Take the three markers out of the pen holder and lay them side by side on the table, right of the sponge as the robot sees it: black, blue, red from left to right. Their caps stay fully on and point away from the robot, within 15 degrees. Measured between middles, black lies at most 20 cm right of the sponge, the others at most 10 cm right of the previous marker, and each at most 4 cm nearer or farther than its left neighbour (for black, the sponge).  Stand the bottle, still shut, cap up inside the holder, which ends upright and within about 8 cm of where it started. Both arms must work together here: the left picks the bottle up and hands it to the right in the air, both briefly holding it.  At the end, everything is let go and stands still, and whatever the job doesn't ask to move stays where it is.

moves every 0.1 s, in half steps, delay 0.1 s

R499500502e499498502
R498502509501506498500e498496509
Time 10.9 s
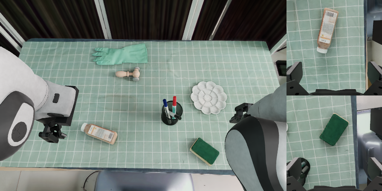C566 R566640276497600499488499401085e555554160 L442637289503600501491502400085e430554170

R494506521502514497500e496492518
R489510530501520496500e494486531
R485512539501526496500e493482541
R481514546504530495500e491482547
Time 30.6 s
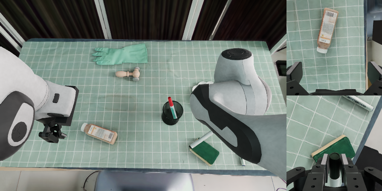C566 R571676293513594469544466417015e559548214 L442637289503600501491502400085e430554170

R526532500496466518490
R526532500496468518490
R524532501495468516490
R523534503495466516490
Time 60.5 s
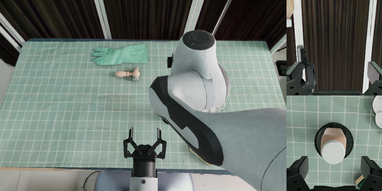C566 R531660318501600500600499502068e554548213 L501663291503500600400500503085e457551219

R501464496
R499486494
R498496496
R498496496
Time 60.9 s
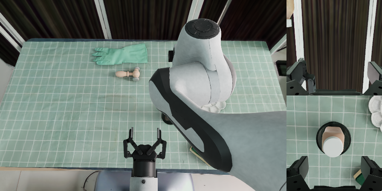C566 R531656318501600500600499502068e555547210 L501663291503500600400500503085e457551219

R498498496
R498498496
R498498496
R500496497
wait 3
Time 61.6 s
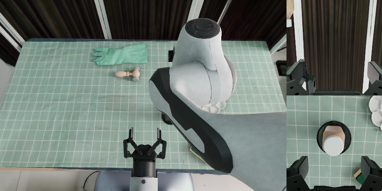C566 R531655318501600500600499502068e555547209 L501663291503500600400500503085e457551219

hold
hold
hold
hold
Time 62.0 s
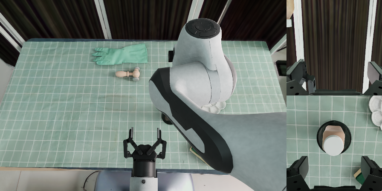C566 R531655318501600500600499502068e555547209 L501663291503500600400500503085e457551219

hold
hold
hold
hold
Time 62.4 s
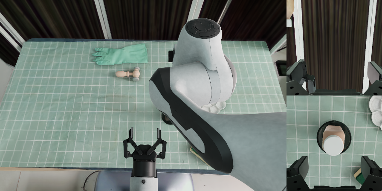C566 R531655318501600500600499502068e555547209 L501663291503500600400500503085e457551219

hold
hold
hold
hold
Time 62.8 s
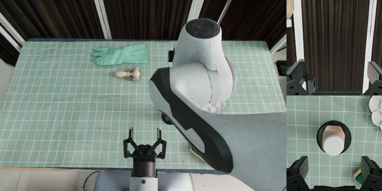C566 R531655318501600500600499502068e555547209 L501663291503500600400500503085e457551219

done
